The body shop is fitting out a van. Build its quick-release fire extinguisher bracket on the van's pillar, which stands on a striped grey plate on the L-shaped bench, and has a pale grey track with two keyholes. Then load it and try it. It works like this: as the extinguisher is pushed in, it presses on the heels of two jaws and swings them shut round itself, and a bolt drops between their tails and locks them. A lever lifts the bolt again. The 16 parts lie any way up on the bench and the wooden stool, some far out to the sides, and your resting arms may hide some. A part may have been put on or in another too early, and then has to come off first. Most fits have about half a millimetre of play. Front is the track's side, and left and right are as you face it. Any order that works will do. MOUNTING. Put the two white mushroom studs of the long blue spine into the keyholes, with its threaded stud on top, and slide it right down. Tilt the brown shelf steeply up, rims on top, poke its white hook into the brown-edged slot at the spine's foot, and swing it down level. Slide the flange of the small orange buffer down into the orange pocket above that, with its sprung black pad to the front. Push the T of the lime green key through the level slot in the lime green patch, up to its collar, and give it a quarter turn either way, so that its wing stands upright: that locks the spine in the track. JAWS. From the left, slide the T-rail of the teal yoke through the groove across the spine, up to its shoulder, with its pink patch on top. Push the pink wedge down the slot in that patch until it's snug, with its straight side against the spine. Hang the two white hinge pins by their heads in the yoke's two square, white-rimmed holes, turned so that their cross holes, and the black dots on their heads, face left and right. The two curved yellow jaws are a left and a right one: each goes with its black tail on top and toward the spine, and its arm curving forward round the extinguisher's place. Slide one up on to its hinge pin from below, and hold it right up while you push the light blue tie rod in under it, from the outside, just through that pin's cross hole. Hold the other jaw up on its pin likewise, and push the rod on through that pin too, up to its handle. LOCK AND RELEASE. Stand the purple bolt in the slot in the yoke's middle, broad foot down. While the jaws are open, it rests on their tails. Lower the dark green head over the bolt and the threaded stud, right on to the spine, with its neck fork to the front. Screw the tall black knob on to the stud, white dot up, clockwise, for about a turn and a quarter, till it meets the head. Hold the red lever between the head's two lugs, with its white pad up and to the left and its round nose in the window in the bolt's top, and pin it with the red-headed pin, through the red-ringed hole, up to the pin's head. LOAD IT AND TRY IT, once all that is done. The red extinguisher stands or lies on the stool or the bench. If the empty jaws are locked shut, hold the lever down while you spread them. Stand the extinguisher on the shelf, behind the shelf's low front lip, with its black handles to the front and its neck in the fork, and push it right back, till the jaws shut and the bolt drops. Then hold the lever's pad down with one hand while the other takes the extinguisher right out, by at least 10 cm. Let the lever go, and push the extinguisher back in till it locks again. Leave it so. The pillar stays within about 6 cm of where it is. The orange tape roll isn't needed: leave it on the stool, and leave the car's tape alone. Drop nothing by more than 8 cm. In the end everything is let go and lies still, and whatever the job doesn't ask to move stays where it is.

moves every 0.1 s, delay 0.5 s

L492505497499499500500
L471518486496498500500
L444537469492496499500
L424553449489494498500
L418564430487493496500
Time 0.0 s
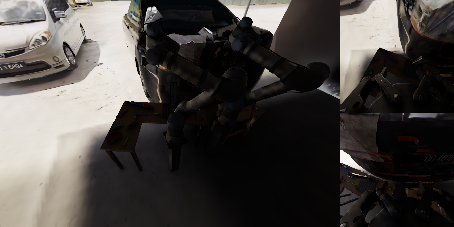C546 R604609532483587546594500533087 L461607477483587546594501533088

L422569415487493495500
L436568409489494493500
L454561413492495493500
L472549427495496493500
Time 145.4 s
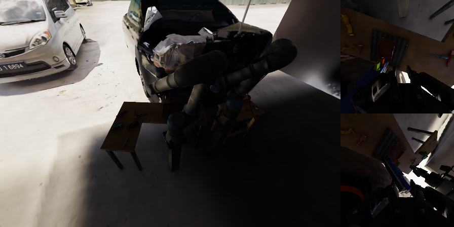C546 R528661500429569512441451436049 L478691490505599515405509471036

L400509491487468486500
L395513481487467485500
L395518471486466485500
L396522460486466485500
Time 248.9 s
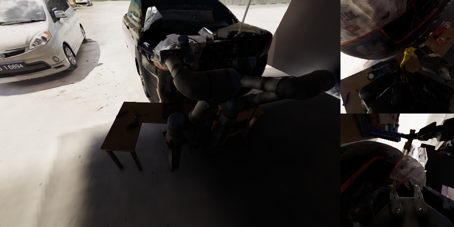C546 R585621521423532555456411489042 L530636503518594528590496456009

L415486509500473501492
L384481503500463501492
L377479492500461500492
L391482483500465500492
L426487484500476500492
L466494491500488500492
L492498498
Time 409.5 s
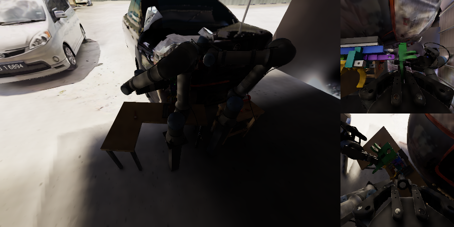C546 R529641500466594497557523579033 L502645492588501547502400498009

L500501500
L500504501500499500491
L500505502
L500504501
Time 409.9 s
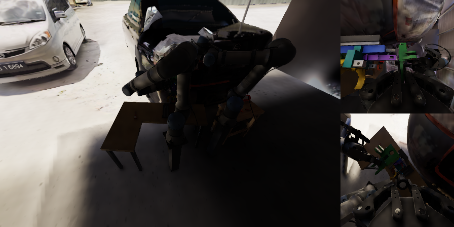C546 R529641500466594497557523579033 L503646493588501548501400499009

hold
hold
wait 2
L500501500
L500502500
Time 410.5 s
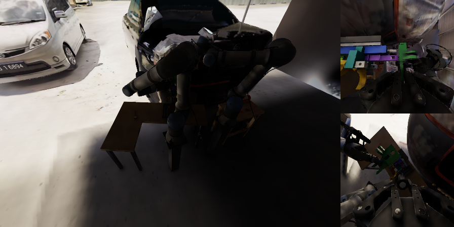C546 R529641500466594497557523579033 L503647493588501548501400499009

L500503500
L500503500
L500503500
hold
L500502500
L500502500
hold
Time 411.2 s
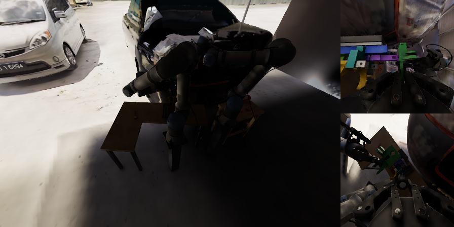C546 R529641500466594497557523579033 L503648493588501548501400499009

L500502500
L500502501
L500503501
L500503500
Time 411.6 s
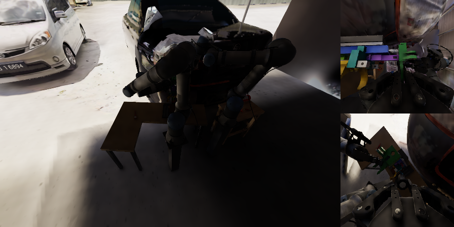C546 R529641500466594497557523579033 L503649493588501548501400499009

L500503500
L500503500
hold
L500502500
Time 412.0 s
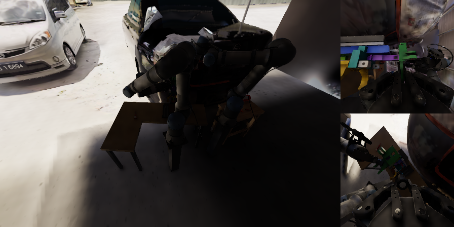C546 R529641500466594497557523579033 L503649493588501548501400499009

L501502500
L501503500
L500503500
L500503500
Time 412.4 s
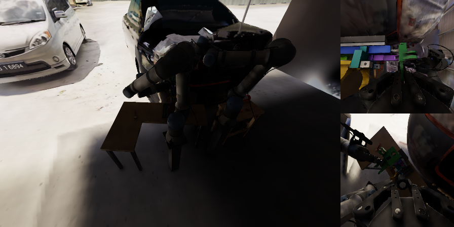C546 R529641500466594497557523579033 L503650493588501548501400499009

L500502500
L501502500
hold
L500502500
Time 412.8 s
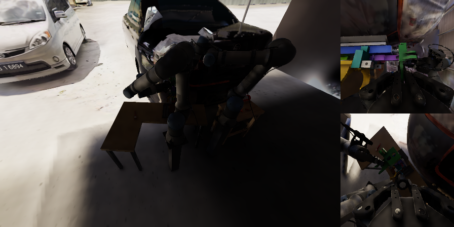C546 R529641500466594497557523579033 L503651493587501548501400499009

L500503500
L500503500
L500503500
L500502500
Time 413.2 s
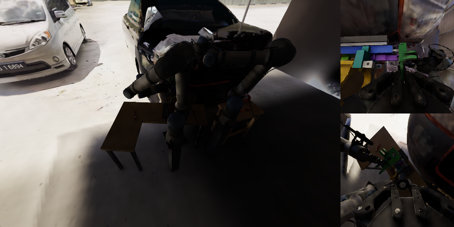C546 R529641500466594497557523579033 L503652493587501548501400499009

L500503500
hold
L500502500
L501502500
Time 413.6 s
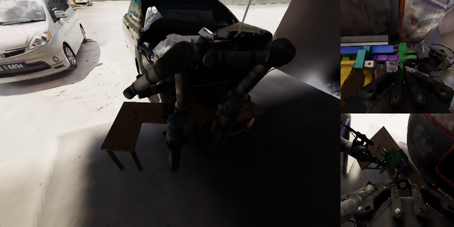C546 R529641500466594497557523579033 L503653493587501548501400499009

L501502500
L500502500
L500502500
L500503500
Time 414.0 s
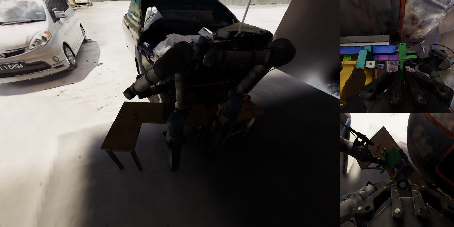C546 R529641500466594497557523579033 L503654493587501548501400499009

L501503500
L500503500
hold
L500502500
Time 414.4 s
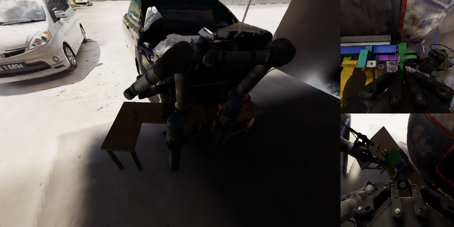C546 R529641500466594497557523579033 L503654493587501548501400499009

L500502500
L500503500
L500503500
L501503500
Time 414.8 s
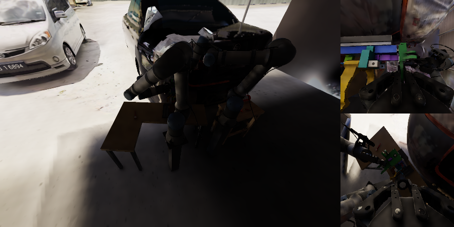C546 R529641500466594497557523579033 L503655493587501548501400499009

L501503500
L500503500
hold
hold
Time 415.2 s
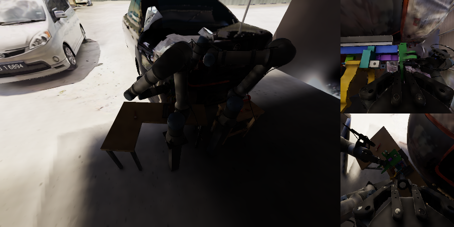C546 R529641500466594497557523579033 L503656493587501548501400499009

L501502500
hold
L500502500
L500502500
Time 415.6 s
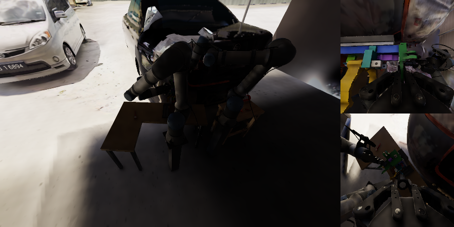C546 R529641500466594497557523579033 L503657493587501548501400499009

L500502500
L500502500
L500502500
L500502500
L500502500
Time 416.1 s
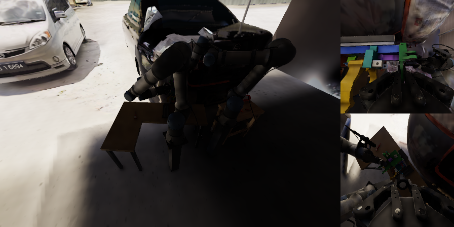C546 R529641500466594497557523579033 L503658493587501548501400499009

L500502500
L500503500
L500503500
L500503500
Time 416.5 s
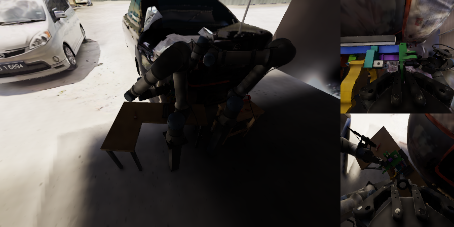C546 R529641500466594497557523579033 L503659493588501548501400499009

L500503500
L500503500
L500503500
L501503500
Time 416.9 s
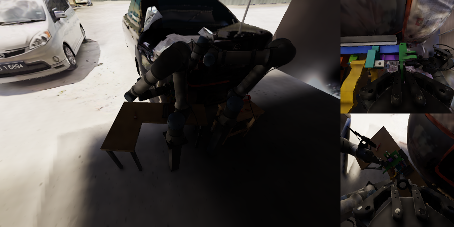C546 R529641500466594497557523579033 L503659493588501548501400499009

hold
L500502500
L500502500501499499491
L500502500502499498491
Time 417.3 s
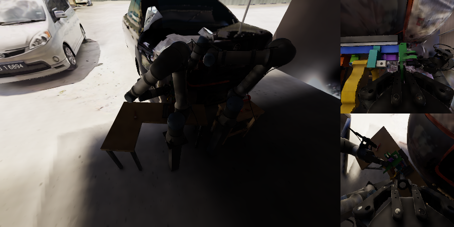C546 R529641500466594497557523579033 L503660493588501548501400499009

L500502500503500498491
L500502500503501499491
L500501500503501501491
L500500500500500500491
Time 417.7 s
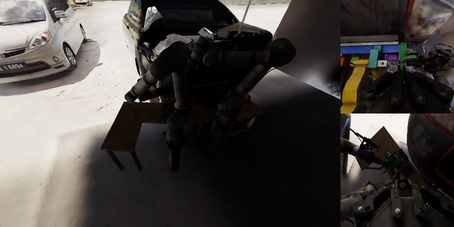C546 R529641500466594497557523579033 L503661493587500548501400499009

L500500500500500500491
hold
hold
hold
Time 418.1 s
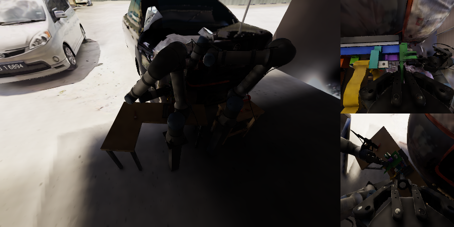C546 R529641500466594497557523579033 L503662493587497549499400496009

hold
L500500500500500500524
L500500500500500500524
L500500500500500500524
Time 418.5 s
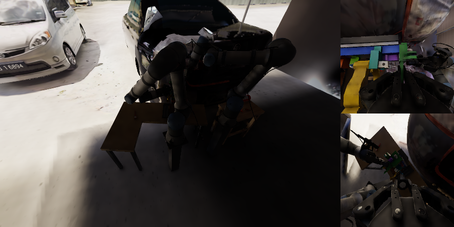C546 R529641500466594497557523579033 L503662493587497549499400495009

L500500500500500500514
hold
hold
hold
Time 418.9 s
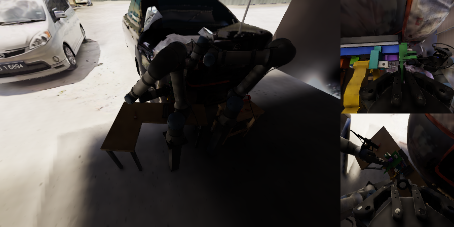C546 R529641500466594497557523579033 L503662493587497549499400495014

hold
hold
hold
hold
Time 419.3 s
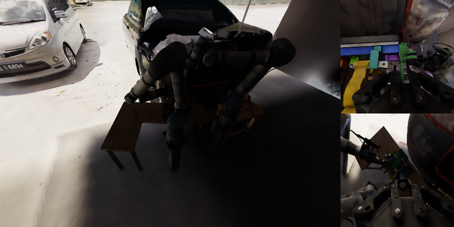C546 R529641500466594497557523579033 L503662493587497549499400495033

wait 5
L487500494
L464501481
L454502475
L470501483
L491500495
hold
hold
hold
R488485504501499496490
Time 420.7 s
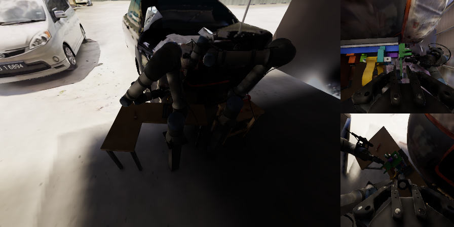C546 R529641500466594497557523579033 L491662486587497549499400495033

R477469507502498491490
R479472507501498492490
R491489503500499497490
hold
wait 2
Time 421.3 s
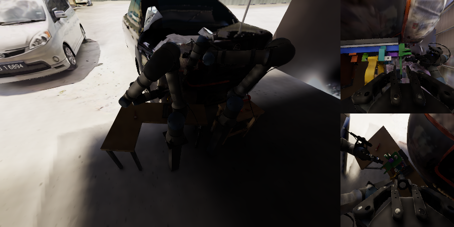C546 R525636501471596498557520580033 L491662487587497549499400495033

hold
R495499502501500498490
R480501507501499492490
R462504513502498485490
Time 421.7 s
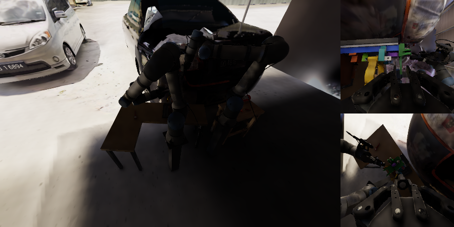C546 R523634501474596497557518580033 L491662487587497549499400495033

R450509515502496481490
R452511513503496482490
R465510509502496487490
R484506504501498493490
R496502501
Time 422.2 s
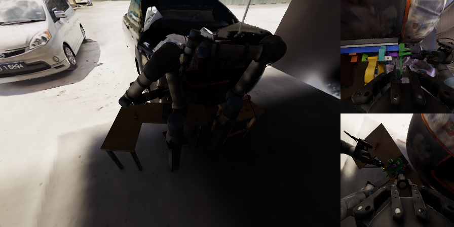C546 R519634503479598498558514581033 L491662487587497549499400495033

hold
hold
hold
hold
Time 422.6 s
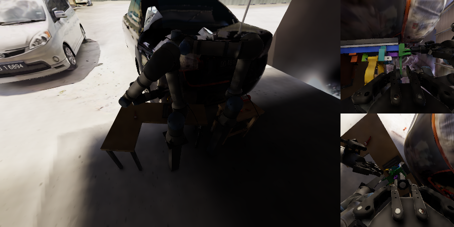C546 R504637507499600500555500583033 L491662487587497549499400495033

R499502500
R499505500
R499506500
R500505500
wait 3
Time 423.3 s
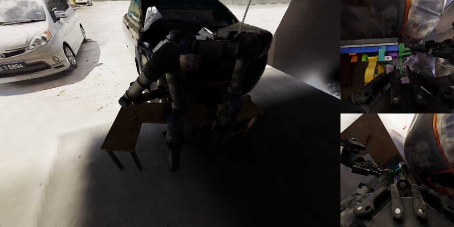C546 R503637507500600500555500584033 L491662487587497549499400495033

hold
hold
R500502500
R500502500
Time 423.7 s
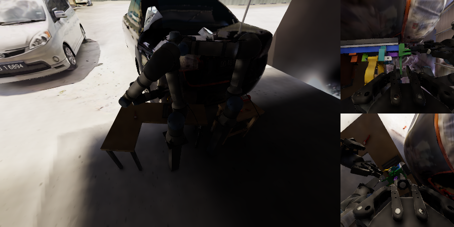C546 R503639507500600500555500584033 L491662487587497549499400495033

R500503500
R500502500
R500503500
R500502500
R500503500
R500503500
R500503500
R500503500
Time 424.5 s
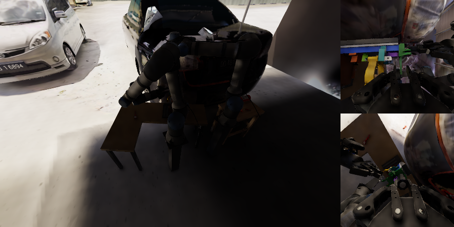C546 R503640507500600500555500584033 L491662487587497549499400495033

hold
R500502500
R500502500
R500502500
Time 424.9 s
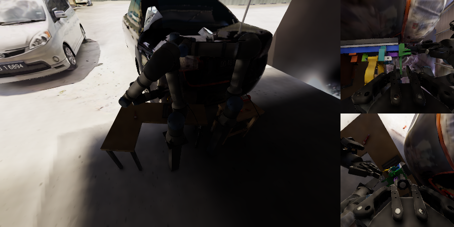C546 R503641507500600500555500584033 L491662487587497549499400495033

R500503500
R500503500
R500500500
R500500500
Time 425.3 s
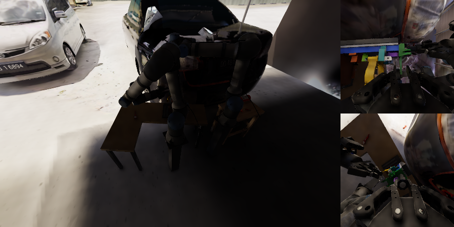C546 R503641507500600500555500584033 L491662487587497549499400495033

R500499500
hold
hold
R500499500500523500490
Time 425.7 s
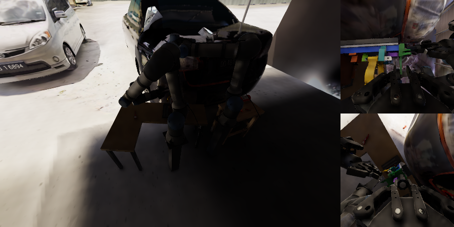C546 R503642507500600501555500584033 L491662487587497549499400495033

R500500500500545500490
R500501500500562501490
R500501500500562501490
R501501500500562501490
R501500500500562500490
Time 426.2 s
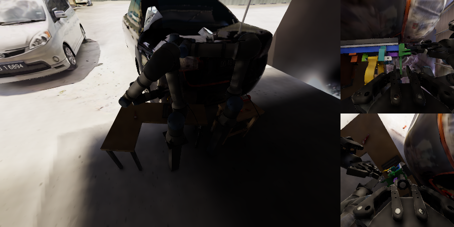C546 R503642507500600501557499582033 L491662487587497549499400495033

R501501500500562500490
R501500500500562500490
R500500500500562500490
R500501500500561500490
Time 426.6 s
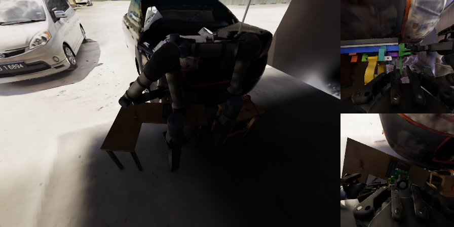C546 R503642507500600501599500515033 L491662487587497549499400495033

R500501500500562500490
R500502500500562501490
R501502500500562501490
R501501500500561501490
